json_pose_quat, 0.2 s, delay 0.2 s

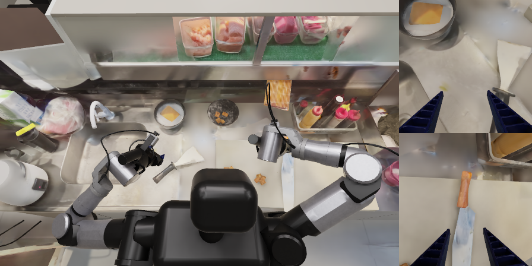R 358 -342 157, 33 -45 -83, -4 -88 47, 49. L 361 237 126, 57 -30 -76, -55 -83 -8, 67. Camera -23 19 1084, 45 2 -89, 1 -100 -2
{"right": {"position": [0.358, -0.342, 0.157], "rotation": [0.241, 0.956, 0.023, 0.168], "gripper": 0.049}, "left": {"position": [0.361, 0.237, 0.126], "rotation": [0.062, 0.895, -0.286, 0.337], "gripper": 0.067}}

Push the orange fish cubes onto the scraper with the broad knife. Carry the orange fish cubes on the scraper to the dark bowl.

{"right": {"position": [0.358, -0.348, 0.145], "rotation": [0.294, 0.946, 0.000, 0.135], "gripper": 0.037}, "left": {"position": [0.345, 0.222, 0.113], "rotation": [0.056, 0.904, -0.318, 0.280], "gripper": 0.059}}
